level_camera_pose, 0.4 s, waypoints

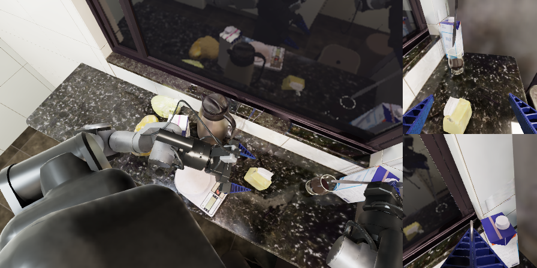R 506 511 86, 73 26 64, 57 29 -77, 3. L 156 605 136, 93 28 -24, -25 1 -97, 102. Camera 837, 0 91 41, 100 0 0
R627628272573526564557529423003 L539651284593528476475501403102

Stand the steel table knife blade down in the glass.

R626641272572527564557530423000 L539651284593528476475501403103
